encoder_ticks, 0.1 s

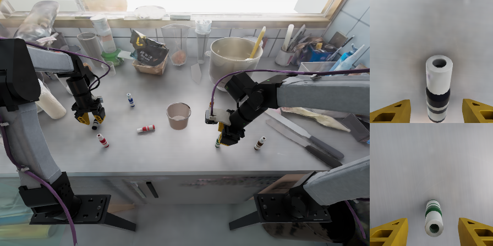R joints 32 86 53 -43 -17 -48, 224 -140 81, 5 37 -93, 99 -12 0, 42. L joints 7 124 89 -71 0 -1, 334 383 23, -27 -3 -96, 14 -99 0, 42. Camera -87 -1 546, 62 -1 -79, -1 -100 1
2417,3022,2650,1558,1857,1501,42,2132,3456,3063,1237,2047,2041,42

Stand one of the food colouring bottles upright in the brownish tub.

2416,3022,2649,1561,1863,1514,41,2131,3457,3047,1263,2052,2042,41
